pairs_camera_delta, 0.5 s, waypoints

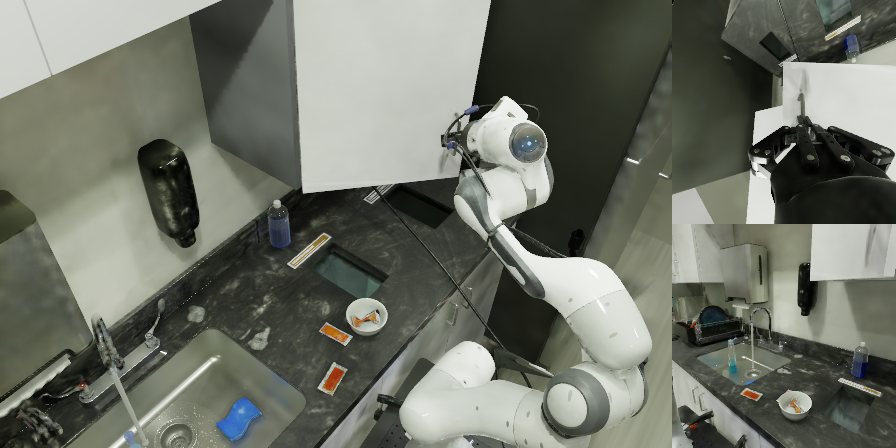R 279 -201 1373, -16 -17 97, -98 14 -14, 9. Camera 1419, 0 -72 -70

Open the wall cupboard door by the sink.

position x=-18 y=+102 z=-105 rotation rx=+0.4 ry=+10.8 rz=+11.0 grip=-9
